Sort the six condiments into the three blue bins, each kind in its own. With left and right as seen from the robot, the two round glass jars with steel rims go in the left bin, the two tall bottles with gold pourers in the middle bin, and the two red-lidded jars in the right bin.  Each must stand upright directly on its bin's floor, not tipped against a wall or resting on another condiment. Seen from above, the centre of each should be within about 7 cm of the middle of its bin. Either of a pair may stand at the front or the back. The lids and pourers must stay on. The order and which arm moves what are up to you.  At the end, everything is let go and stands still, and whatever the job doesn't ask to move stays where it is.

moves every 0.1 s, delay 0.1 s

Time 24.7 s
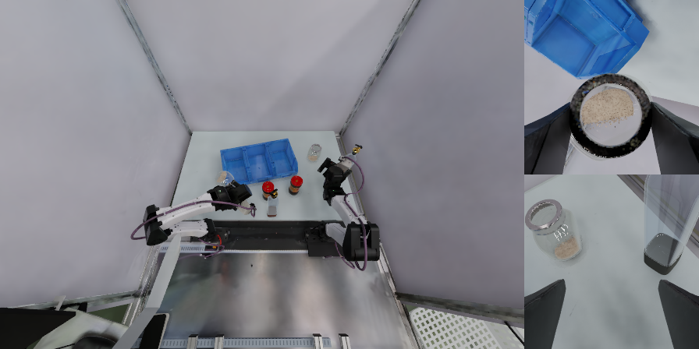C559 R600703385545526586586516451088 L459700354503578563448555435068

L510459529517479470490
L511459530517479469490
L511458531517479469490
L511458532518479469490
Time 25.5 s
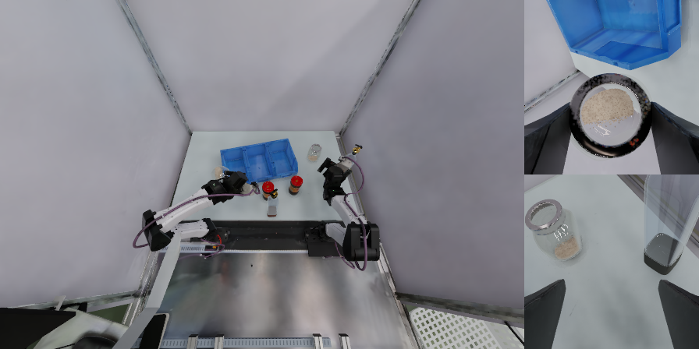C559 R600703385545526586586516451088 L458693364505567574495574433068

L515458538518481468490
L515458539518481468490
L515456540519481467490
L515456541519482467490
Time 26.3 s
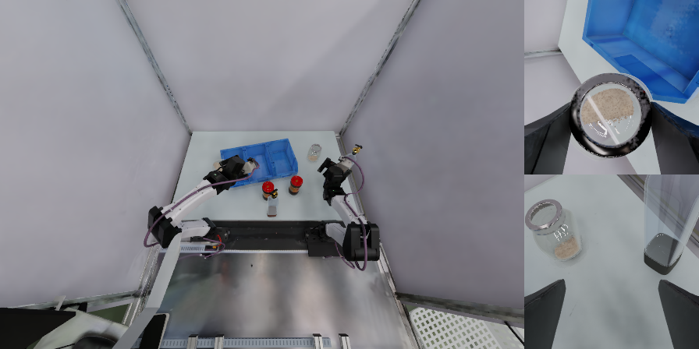C559 R600703385545526586586516451088 L458688381499556583548573451068

L514458545520482466490
L512458545520482466490
L512458546520482466490
L511458546520482467490
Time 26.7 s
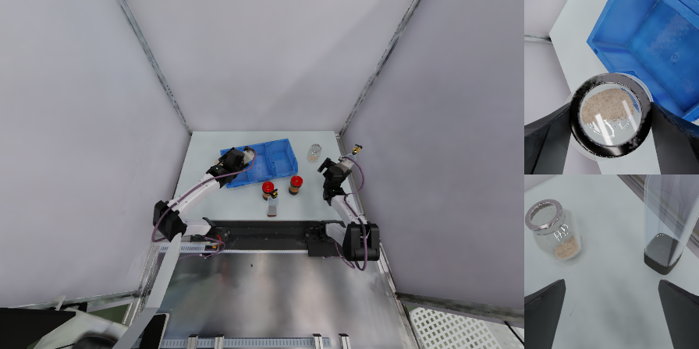C559 R600703385545526586586516451088 L457687389494552585570563466068

L511460546520482467490
L510461546520482467490
L509463545521481468490
L507463545521481468490
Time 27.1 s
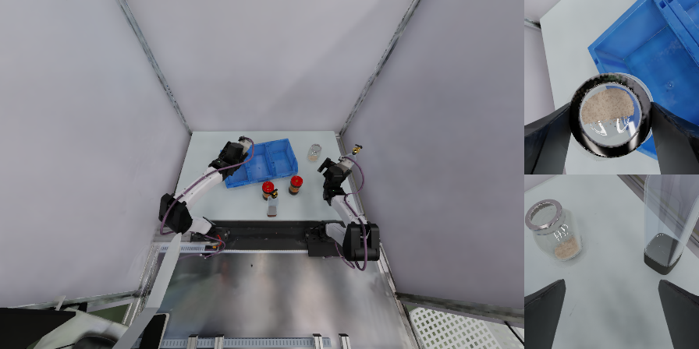C559 R600703385545526586586516451088 L457687397489551585584551481068

L506464545521480468490
L504468545520479469490
L503471544519478471490
L505470536518484477490
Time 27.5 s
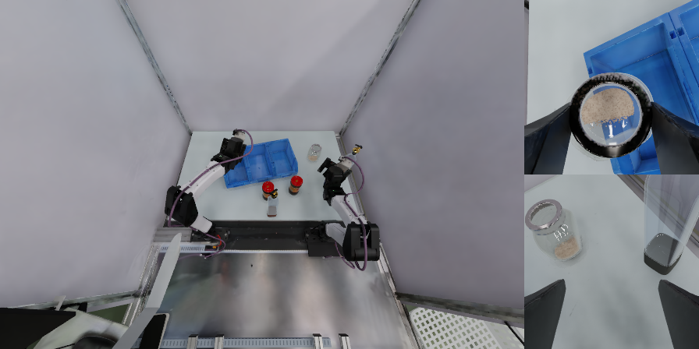C559 R600703385545526586586516451088 L455690406481551584594533501068

L504472533517485478490
L503471530517486480490
L502470531517485480490
L504470528516488484490
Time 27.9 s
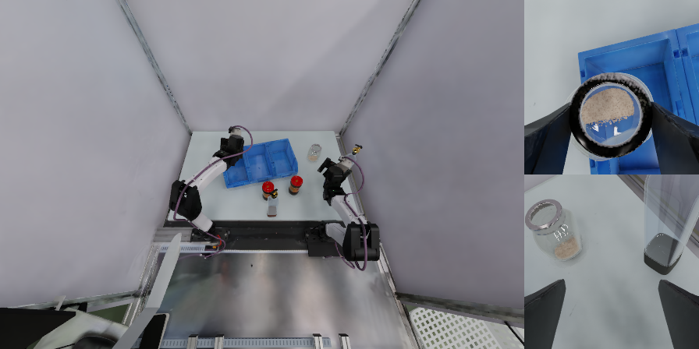C559 R600703385545526586586516451088 L454692410478552583597523512068

L504471526515489486490
L504472524515490487490
L503472524514490487490
L502473523514490488490
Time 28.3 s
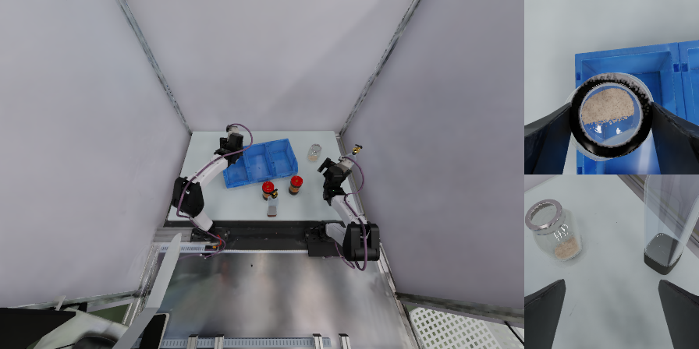C559 R600703385545526586586516451088 L453694412474553581597516520068

L502473524514490488490
L502474523514490488490
L503472522514492490490
L503470520514494492490
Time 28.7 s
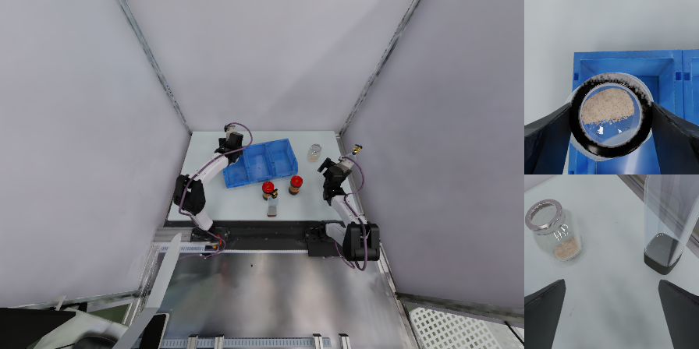C559 R600703385545526586586516451088 L453696414472554579596512526068

L505468519514496493490
L505467519514496493490
L505467519514496494490
L505467519514496494490
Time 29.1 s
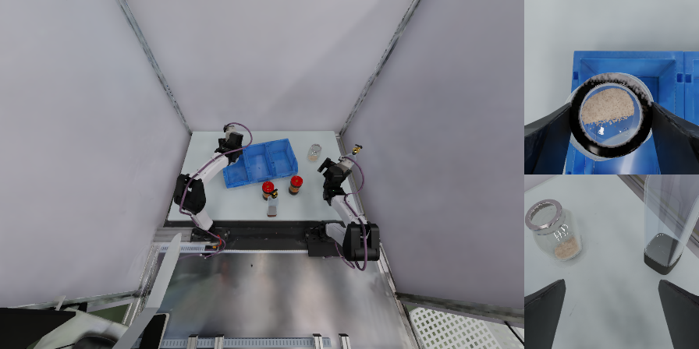C559 R600703385545526586586516451088 L453695414471554579596511527068

L505470517513497494490
L504477513511498495490
L504486509508499497490
L503491506505500498490
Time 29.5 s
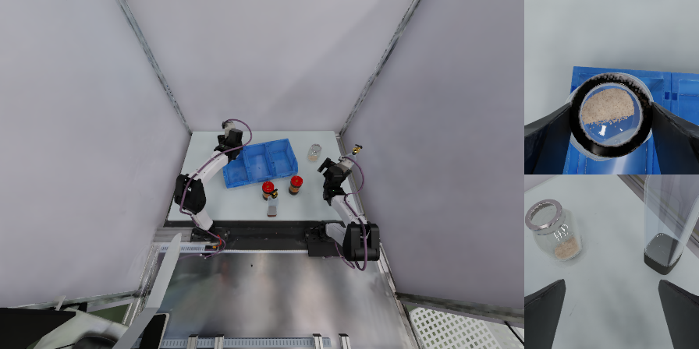C559 R600703385545526586586516451088 L453689418471548583595505531068

L502494504503500499490
L502497502
L502499501
hold
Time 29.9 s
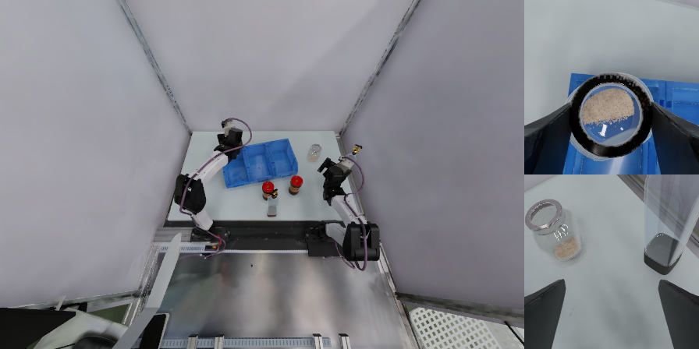C559 R600703385545526586586516451088 L453688419471546584595503531068

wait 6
L500516499
L500531499
L500541499
L499555497
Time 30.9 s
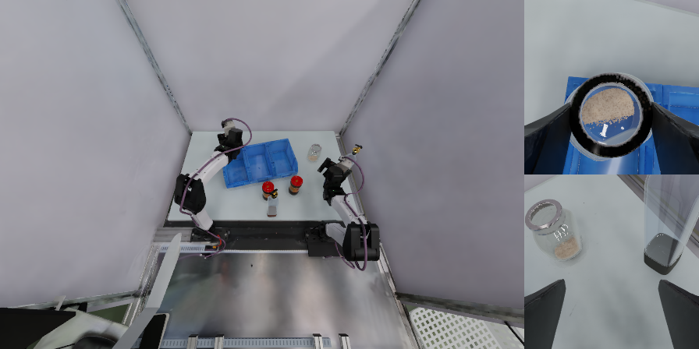C559 R600703385545526586586516451088 L454691420471544585595501531068

L500557497498501501490
L500552498
L501543498
L501535499
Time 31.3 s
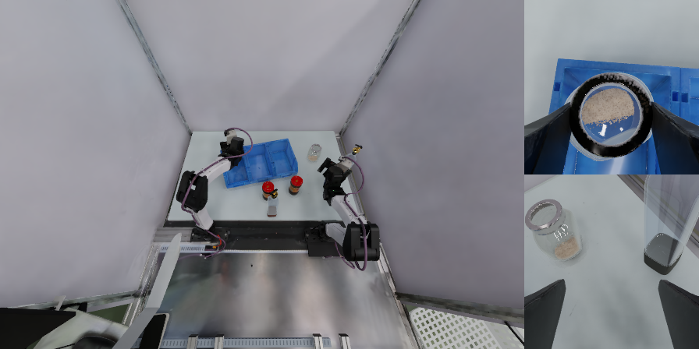C559 R600703385545526586586516451088 L454706419471547584595504531068

L501528499
L500526498
L499524496
L498524495
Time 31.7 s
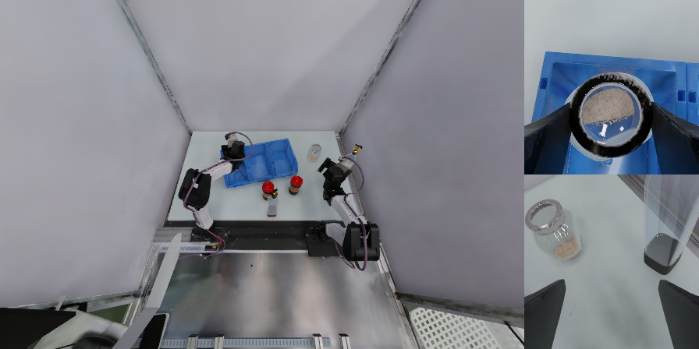C559 R600703385545526586586516451088 L454711420471545585595502531068

L498521494
L498520494
L499521494
L498522493
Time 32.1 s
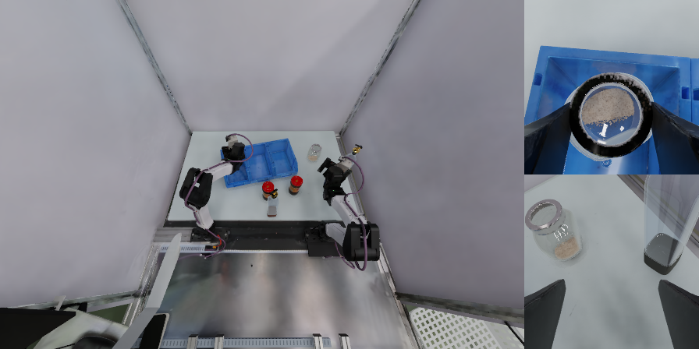C559 R600703385545526586586516451088 L454714420471544585595501531068

L498523493497501501490
L497520492497501501514
L498517492497501501514
L498515492497501501514
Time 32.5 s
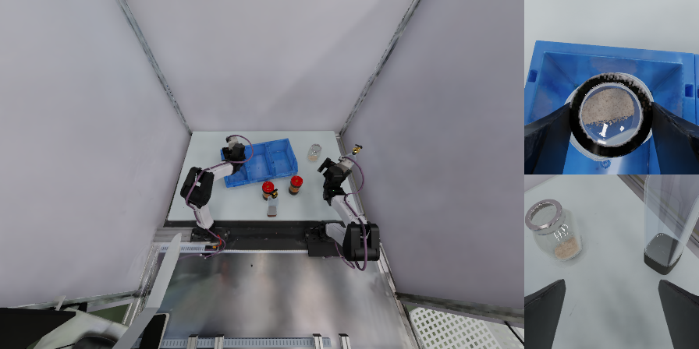C559 R600703385545526586586516451088 L454714421472543586595500532079

L497517490495501501500
L497520488494502502500
L497521488493502502500
L498521488493502502500
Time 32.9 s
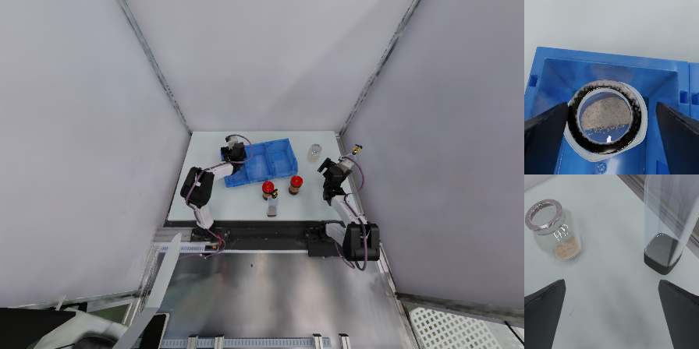C559 R600703385545526586586516451088 L454715421471542586595500532081

L499516490494502502500
L500511493495502501500
L500508495496502501500
L500505497
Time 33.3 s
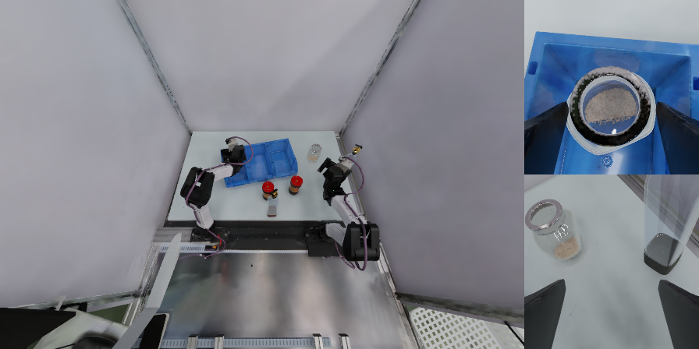C559 R600703385545526586586516451088 L454718419472545585595501531081

L500503497
L500503497
L500503498
L500503498
L500503497
L500503498
R505498501500506498500 L500503498
R509496503500513495500 L499502498
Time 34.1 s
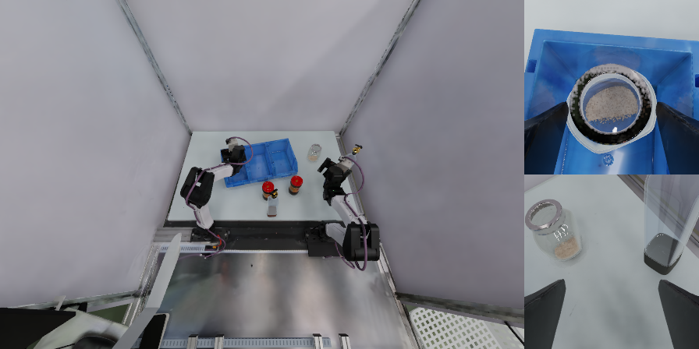C559 R600703385546527585585514449088 L454718419472545585595502531081

R514493504500519493500 L499490494
R517486506502523492500 L500478490
R521477506505524492500 L493465486501501500500
R521474504506525493500 L486452486505501499500
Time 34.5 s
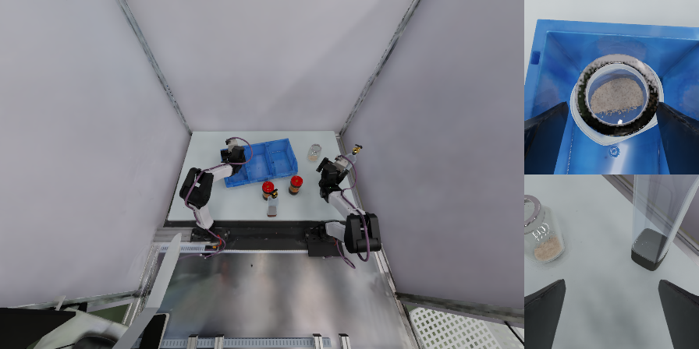C559 R603704387561526575576505436088 L452717415473550582596505529081

R518478502505521494500 L484450490508501499500
R516480501504520495500 L475459493508502499507
R515484500503519495500 L463472497507501500507
R515485501503519495500 L456481498505502501505
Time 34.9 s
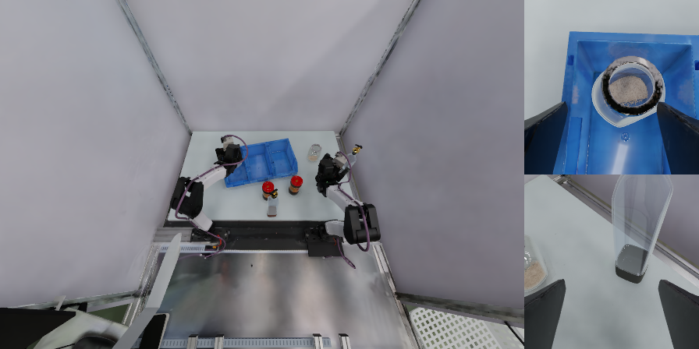C559 R607701388574521564565502424088 L444708410475548584596504527087

R514487500501519495500 L455478502506500500500
R514488500501519494500 L459472506507500499500
R513488499500519494500 L461470508507499499500
R510491497500514496500 L459473507506499499500
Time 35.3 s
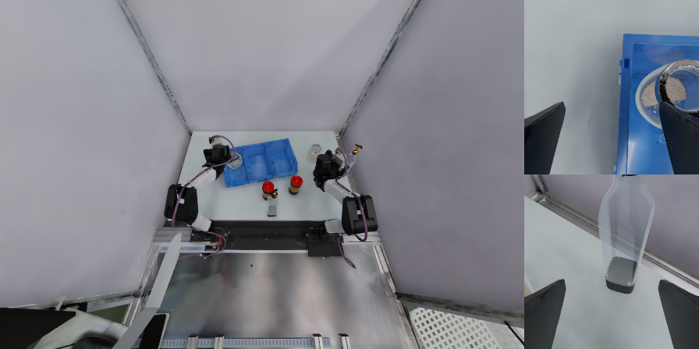C559 R609699389583517554555499416088 L431706409474549583596503528087

R507492496500510497500 L458475507505498499500
R505494494500506498500 L460474508505498500500
R503495496500505499500 L472474509506498500500
R502495497500504499500 L477470512508499500500
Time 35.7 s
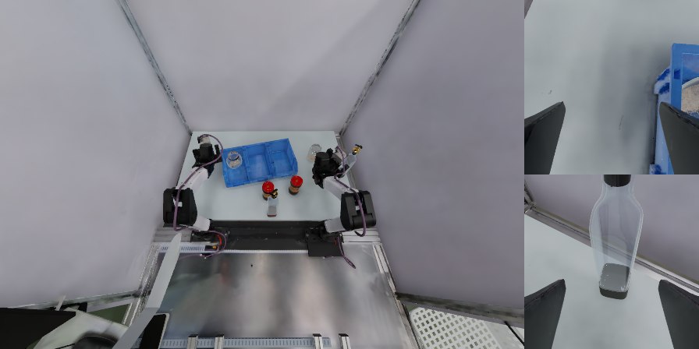C559 R611698389586516549550498413088 L418707407471553580595504532087

R502495498500503499500 L480466515510499500500
R501496498 L479463516511499501500
L478462517511498501500
L483463517511498501500
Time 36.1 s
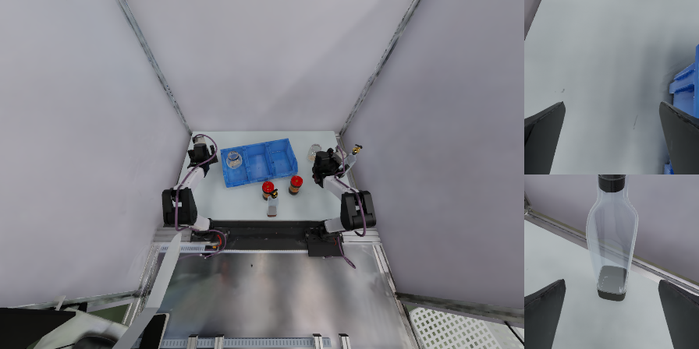C559 R611697388587515547547498412088 L413707406471554579595503532087

L485463517511498501500
L486465516511498502500
L486467516511498502500
L485467516510498502500
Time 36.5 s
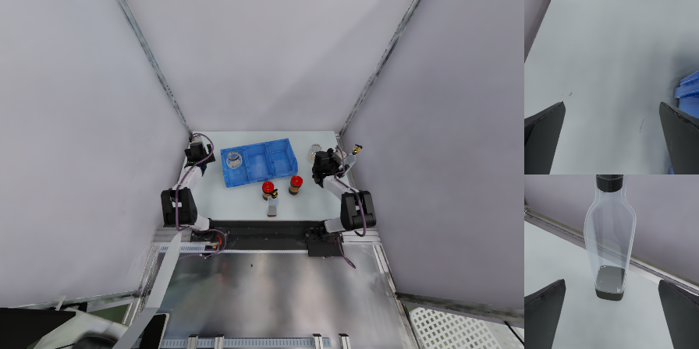C559 R611697388587515546547498412088 L410705407471554579594503533087

L485467516510498502500
L488467516511498502500
L491469516511498502500
L493470516510498502500
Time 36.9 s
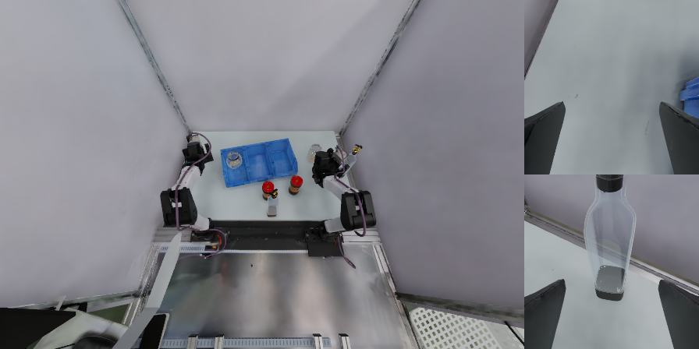C559 R611697388587515546547498412088 L408705407471554579594503533087

L493470516510498502500
L493470516510498502500
L493470516510498502500
L493473514510498502500
L495482510507499501500
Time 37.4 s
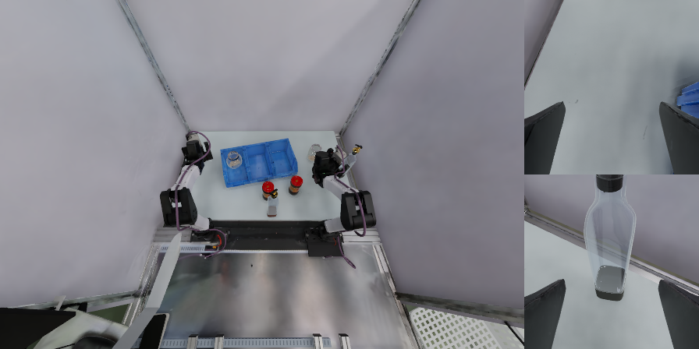C559 R611697388587515546547498412088 L408699409470550582594502533087

L496491506504499501500
L498495503
L499498502
hold
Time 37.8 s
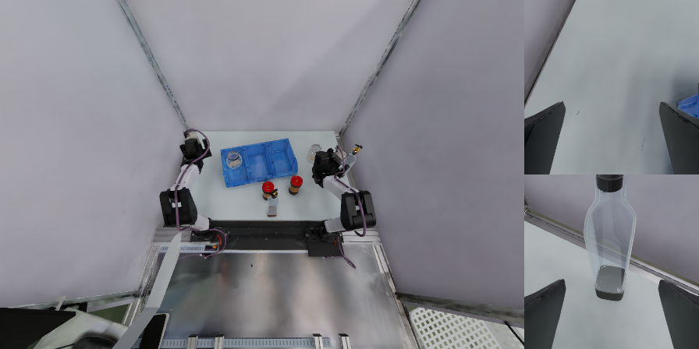C559 R611697388587515546547498412088 L407697411470546583594501534087

hold
L500503499
L500502499
L500502499
L500502500
L500502500
L500502500
L500502500
hold
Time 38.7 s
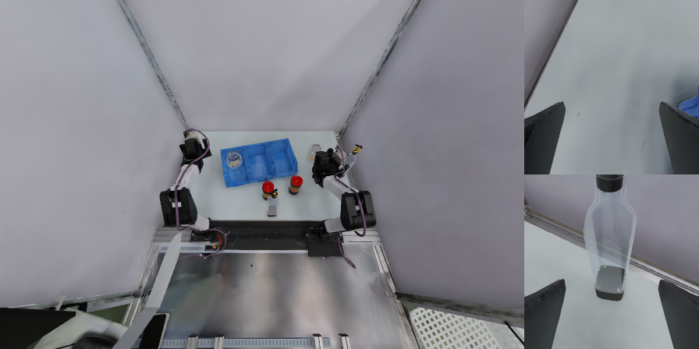C559 R611697388587515546547498412088 L406697411469546583594501534087

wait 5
R513504508 L501502499
R525507515
R533511519
R529512516
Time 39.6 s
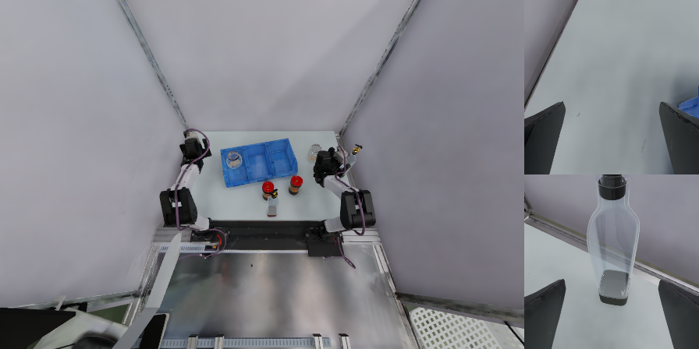C559 R616698390588515546546499411088 L406697411469546583594501534087

R522508517
R517504517
R518503516
R518505513
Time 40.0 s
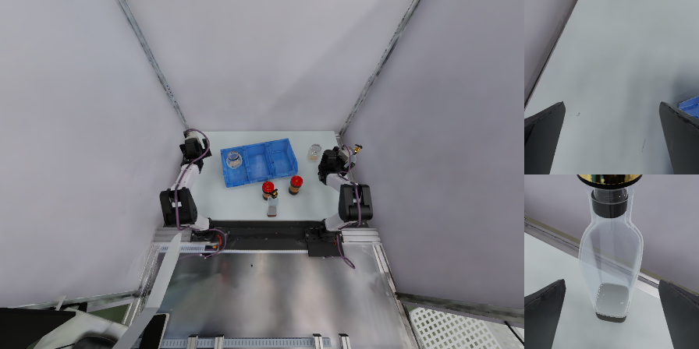C559 R622701394587515546547499412088 L406697411469546583594501534087

R515504511
R513503509
R512503508
R512504507
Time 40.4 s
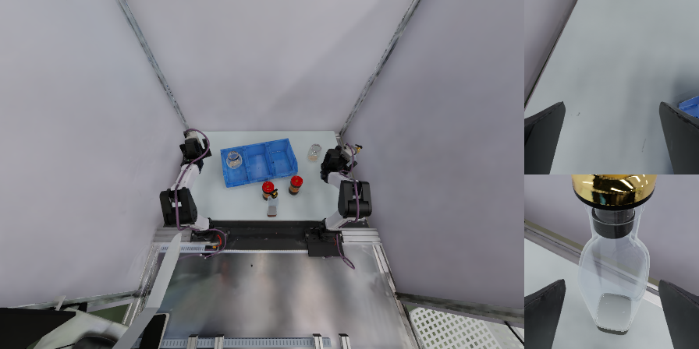C559 R626701397587515547548499412088 L406697411469546583594501534087

R512504507
R512504507
R509503506
R507503504
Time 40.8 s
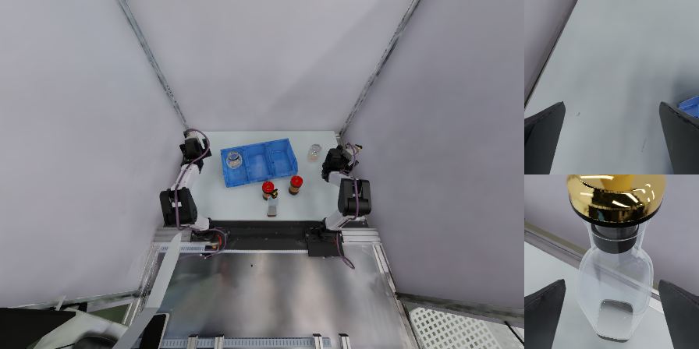C559 R628702398587515547548499412088 L406697411469546583594501534087

R505503502
R505502502
R505503501
R505503501
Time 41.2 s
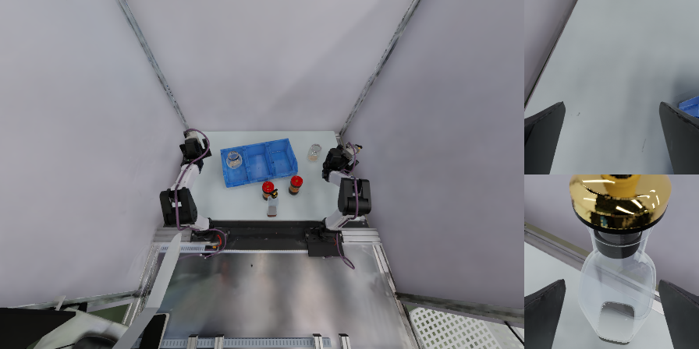C559 R628702399587515548548499412088 L406697411469546583594501534087

R505503501
R503501501
hold
hold
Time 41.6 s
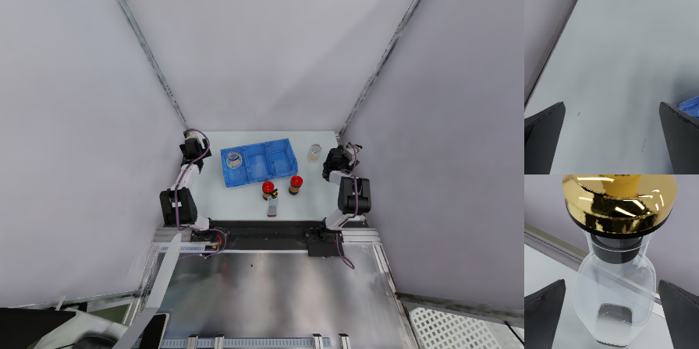C559 R629703399587515547548498412088 L406697411469546583594501534087

hold
hold
hold
R500500500500500501460
R500500499500500501460
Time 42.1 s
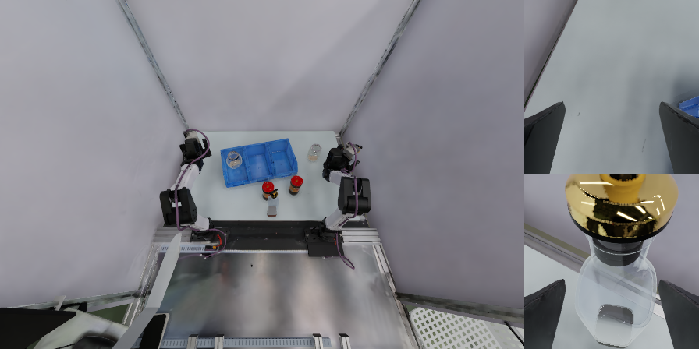C559 R629703399587515547548498412077 L406697411469546583594501534087

R500500499500500501460
R499501500500500501460
R499501500500500501460
R499501500500500501460
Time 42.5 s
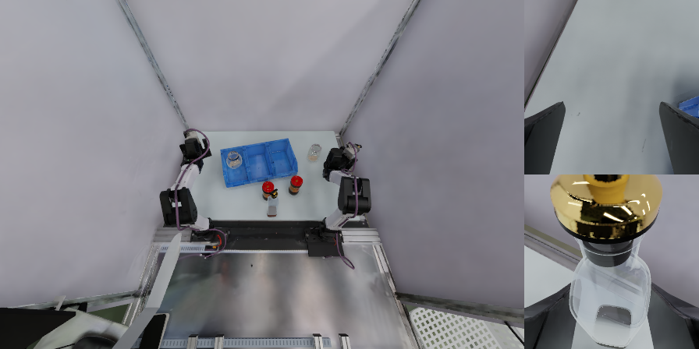C559 R630703399587515547547498412058 L406697411469546583594501534087

R500482503507501500490
R501464506514501498490
R497441506514500498490
R492419505514499498490
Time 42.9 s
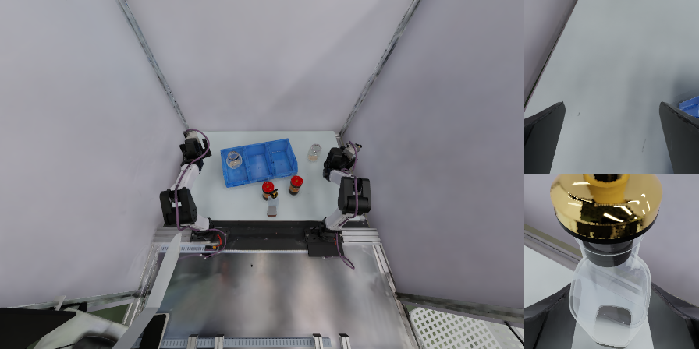C559 R629701399587517547548497412058 L406697411469546583594501534087

R493421505514499498490
R479413506516495498490
R465421507514491499490
R454439509509488499490
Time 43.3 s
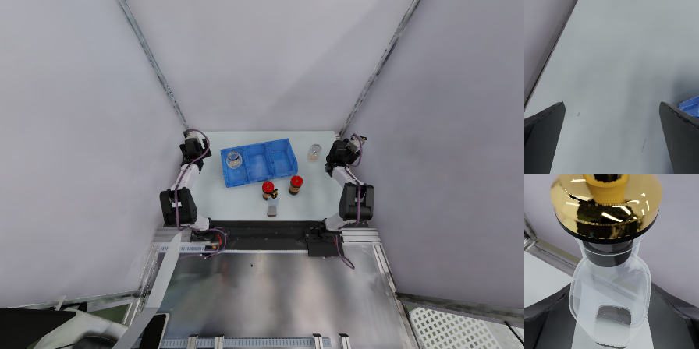C559 R623683402584514553553501415058 L406697411469546583594501534087

R451447510509486499490
R454454509510487499490
R469460505510492500490
R469460506511492500490
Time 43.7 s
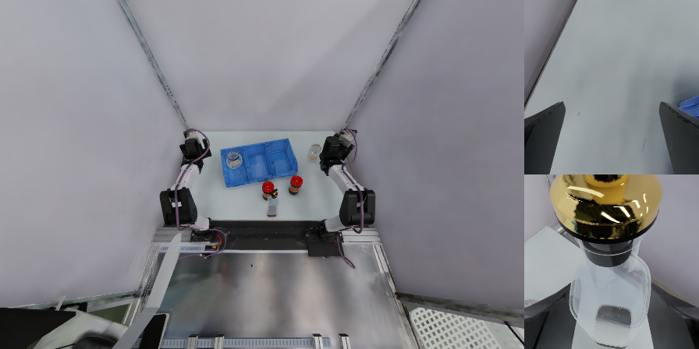C559 R610680405576515564565499424058 L406697411469546583594501534087

R466457507513491500490
R459455509514489501490
R465455507515491501490
R465451507515490501490
